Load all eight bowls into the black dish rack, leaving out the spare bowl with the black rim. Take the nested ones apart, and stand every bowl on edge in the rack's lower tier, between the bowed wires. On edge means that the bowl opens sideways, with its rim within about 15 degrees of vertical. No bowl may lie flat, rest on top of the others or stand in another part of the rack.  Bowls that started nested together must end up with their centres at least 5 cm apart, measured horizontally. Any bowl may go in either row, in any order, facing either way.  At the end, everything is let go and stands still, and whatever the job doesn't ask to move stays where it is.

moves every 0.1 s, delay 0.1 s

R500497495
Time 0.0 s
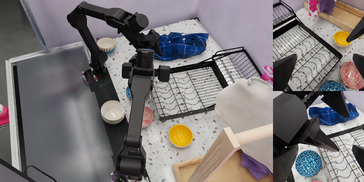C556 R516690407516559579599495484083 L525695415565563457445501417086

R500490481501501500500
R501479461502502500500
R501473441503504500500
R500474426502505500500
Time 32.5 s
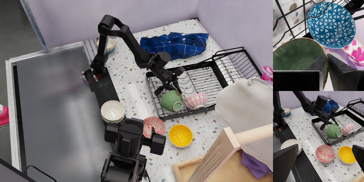C556 R506680335525549583596499471083 L559740404568537437565430529003

L501508503503501504497
L500504501506500503497
L500501499509499501497
L501499498511499500497
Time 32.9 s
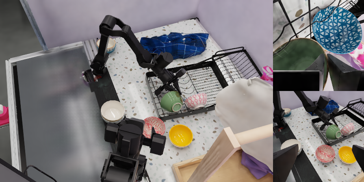C556 R506680335525549583596499471083 L559743404565543438568431523003

L500499498512499500497
L500499498512499500497
L500499499511499500497
L500499499511499501497
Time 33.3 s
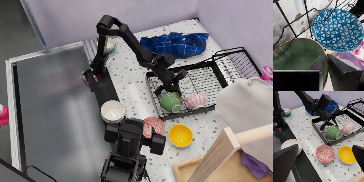C556 R506680335525549583596499471083 L558743403566552445568428512003

L500499499511498501497
L501499497510500501497
L501500497508501501497
L502501498507502501497
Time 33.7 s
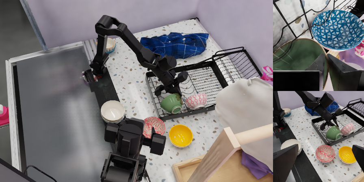C556 R506680335525549583596499471083 L558742402565560453568427502003

L502502498506501501497
L502501498505501501497
L501501497506501501497
L501502497506501501497
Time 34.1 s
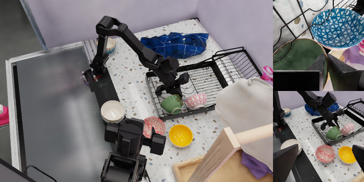C556 R506680335525549583596499471083 L559743400563564456569428495003

L501502497506502501497
L502501497506502502497
L502502497506501502497
L502502497506501501497
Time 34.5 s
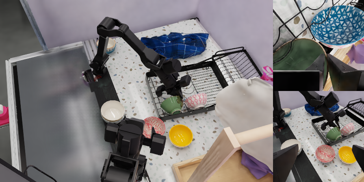C556 R506680335525549583596499471083 L559743399561568459570430487003

L501503498507501501497
L501502500504501501497
L501502501
L500501502
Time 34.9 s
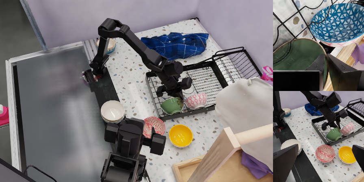C556 R506680335525549583596499471083 L559743397559571462570431481003

L500502502
L500503502
L500503502
L500501501
L500502502
hold
L500501500500500500520
L500500500500500500520
L500499502500500500517
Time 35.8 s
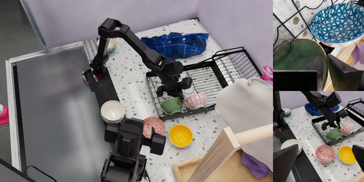C556 R506680335525549583596499471083 L560743398560571462570431482015

L499496503
L498495505
L498493507
L497488507
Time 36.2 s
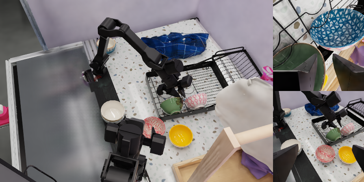C556 R506680335525549583596499471083 L560742400560571463570431482023

L497482506
L498473502
L498468500
L499478499
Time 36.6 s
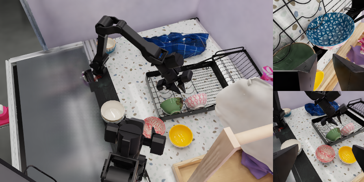C556 R506680335525549583596499471083 L559735403560571463570431482023

L499491498
L499499498
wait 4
L499499504501500499500
L499497519504498498500
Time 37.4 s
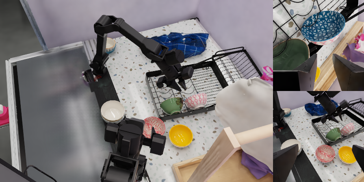C556 R506680335525549583596499471083 L559731402560571463570431482023

L497493538507497497500
L494490558511495496500
L487490572515494496500
L478491583519493496500
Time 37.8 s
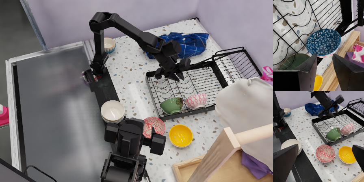C556 R506680335525549583596499471083 L558728419564572473568430477023

L468492591521492497500
L457496593524492499500
L446501592525491501500
L436506586526491504500
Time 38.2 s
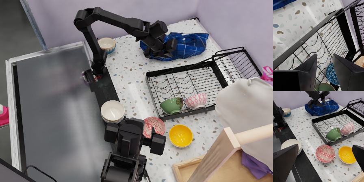C556 R506680335525549583596499471083 L544725456569572501568436464023

L428511578526491507500
L424515568525491511500
L422521557523491514500
L423524545521491515500
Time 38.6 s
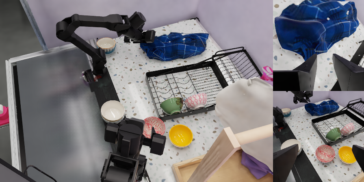C556 R506680335525549583596499471083 L516730487560573534578458453023

L427526534519491516500
L434526525516492517500
L441526518513493516500
L450525512510494515500
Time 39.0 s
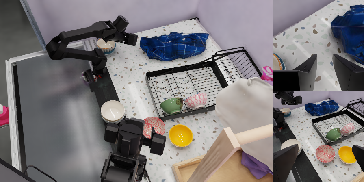C556 R506680335525549583596499471083 L488740500539572558588488455023

L461521508507495513500
L473515504504496510500
L484509502502498506500
L494504501
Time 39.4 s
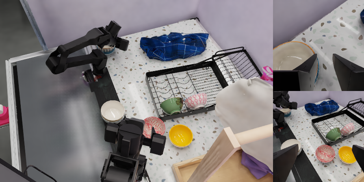C556 R506680335525549583596499471083 L474747504524571566591506460023

L498501501
hold
hold
hold
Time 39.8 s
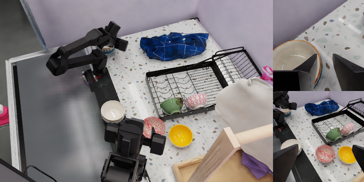C556 R506680335525549583596499471083 L473748504523571566592507460023

L499504503501500502500
L498508507502499504500
L496509508502499503500
L497510507
L497512504
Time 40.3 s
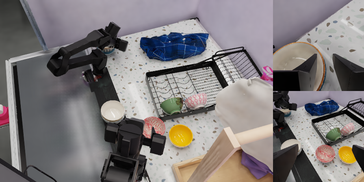C556 R506680335525549583596499471083 L472750507521570569592510462023

L498512502
L498510501
L499509500
L499507500
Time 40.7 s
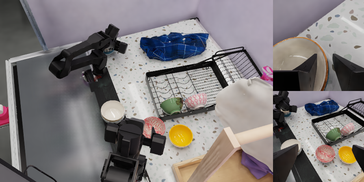C556 R506680335525549583596499471083 L471755507521571568591511461023

L499506500
L499504500500500500476
L500502500500500500476
L500501500500500500490
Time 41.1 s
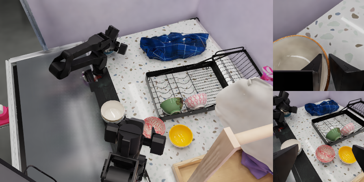C556 R506680335525549583596499471083 L471757507521570568592511461008

L500501500500500500493
L500500500500500500493
L500500500500500500493
L500496500
L500493500
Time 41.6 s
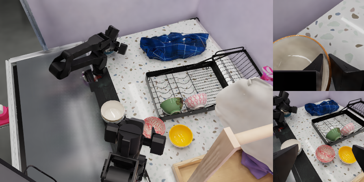C556 R506680335525549583596499471083 L471757507521570568592511461006

L500487500
L500482500
L499475499
L499468499
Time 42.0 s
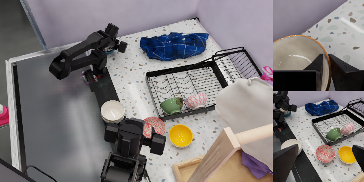C556 R506680335525549583596499471083 L471751507521570568591510461006

L498457499
L498450499
L498447499
L498447498
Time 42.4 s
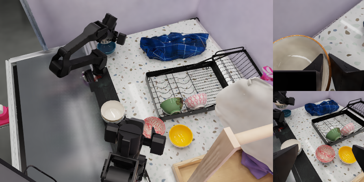C556 R506680335525549583596499471083 L470734506522569569592510461006

L498447498
L499447498
L498447498
L498447498
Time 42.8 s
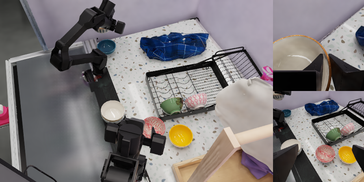C556 R506680335525549583596499471083 L470713505522570568591510461006

L499468499
L500489500
hold
hold
